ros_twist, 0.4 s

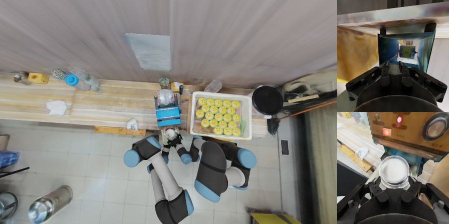R 131 107 223, 57 36 -74, 54 -84 0, 85. L 153 125 124, 97 -25 5, 25 97 -1, 30. Camera 215 137 1280, 15 1 -99, 0 -100 -1

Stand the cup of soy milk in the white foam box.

right_twist: {linear: {x: 0.017, y: 0.012, z: -0.024}, angular: {x: 0.00, y: 0.00, z: 0.00}}
right_gripper: {position: 0.085}
left_twist: {linear: {x: 0.000, y: 0.000, z: 0.000}, angular: {x: 0.00, y: 0.00, z: 0.00}}
left_gripper: {position: 0.030}
